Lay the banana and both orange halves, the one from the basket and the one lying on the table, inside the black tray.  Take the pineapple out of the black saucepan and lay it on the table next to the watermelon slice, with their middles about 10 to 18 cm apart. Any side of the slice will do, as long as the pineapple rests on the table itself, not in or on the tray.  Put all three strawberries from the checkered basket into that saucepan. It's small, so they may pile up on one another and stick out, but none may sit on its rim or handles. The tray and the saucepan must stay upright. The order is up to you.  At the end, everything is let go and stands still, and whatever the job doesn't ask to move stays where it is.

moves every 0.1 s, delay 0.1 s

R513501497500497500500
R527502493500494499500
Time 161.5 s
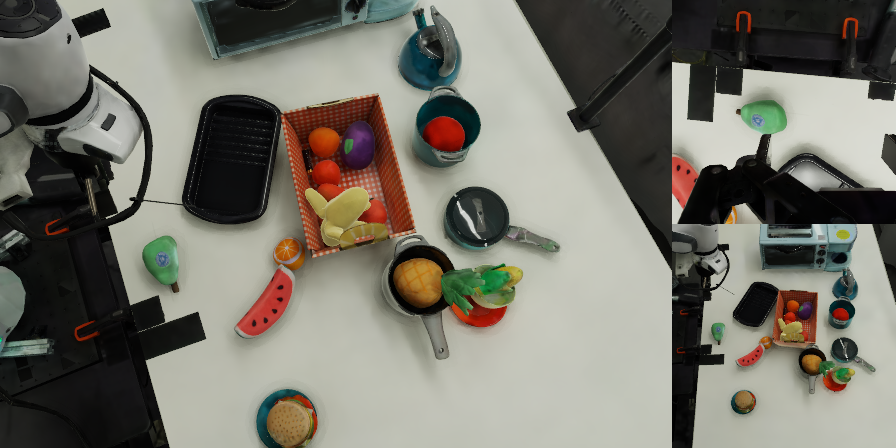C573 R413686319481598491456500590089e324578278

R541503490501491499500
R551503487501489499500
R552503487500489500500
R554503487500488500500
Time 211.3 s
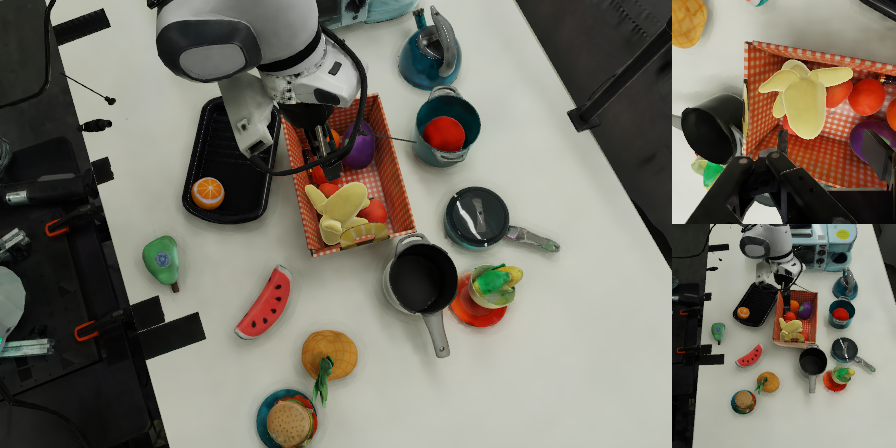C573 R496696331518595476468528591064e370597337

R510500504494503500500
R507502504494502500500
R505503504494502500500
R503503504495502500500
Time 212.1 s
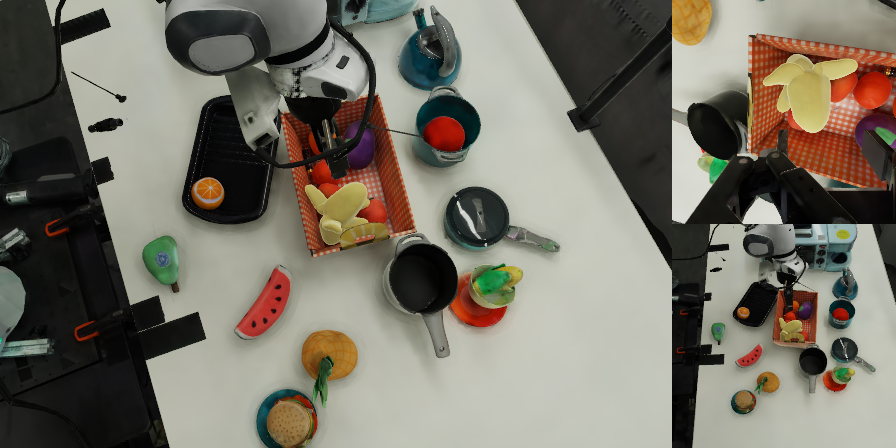C573 R498695332518595473470531590064e371599339

R502501500
R502500499
R501499499
R500498499
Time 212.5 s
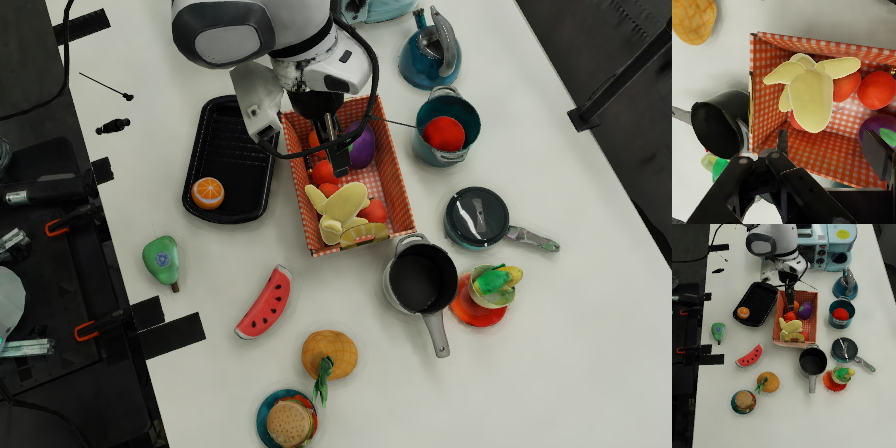C573 R499696332518594469471535589064e372601341

R499498500
R498499501
R497499502
R497499502
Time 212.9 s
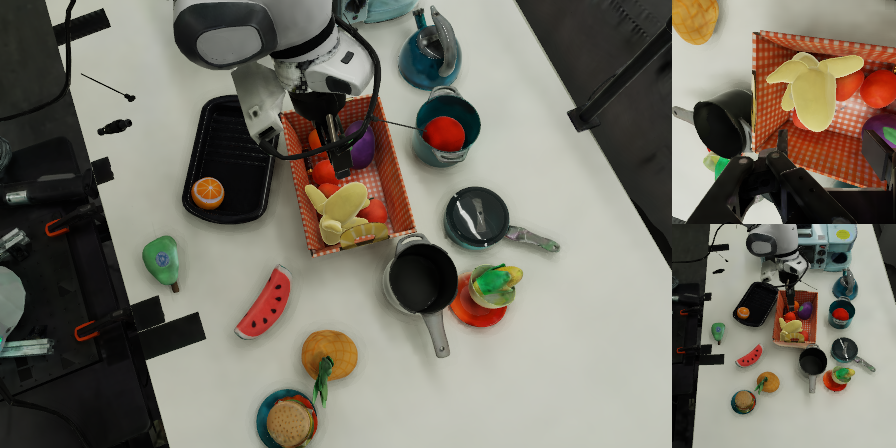C573 R499696332518594470471534589064e372601341

R497499502
R497499502
R497499502
R497499502
R497500502
R497500501
R498501500
R498502499
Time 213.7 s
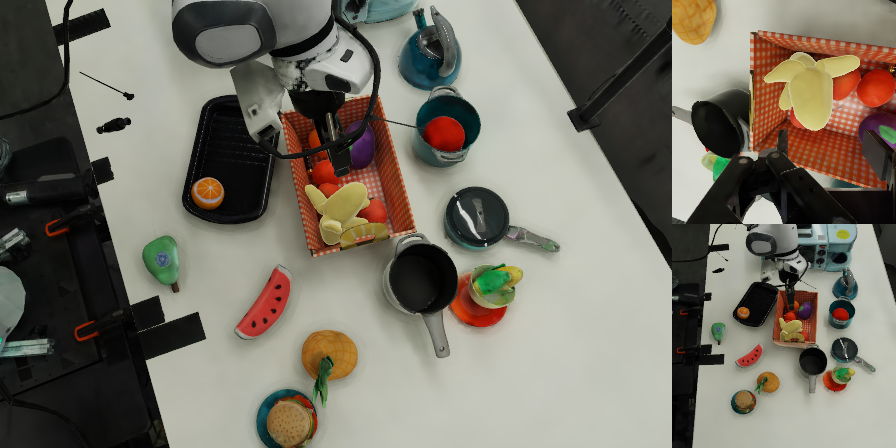C573 R499695333518594471471534590064e372600341

R499502498
R499502498
hold
hold
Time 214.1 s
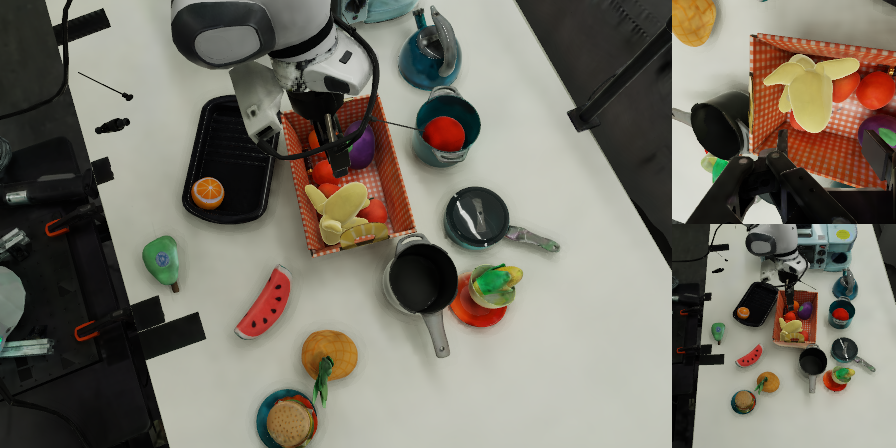C573 R498696332517594470471533590064e372600340

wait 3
R502508498504499493500
R502517497508499488500
R501530492509500488500
R499540488509501491500
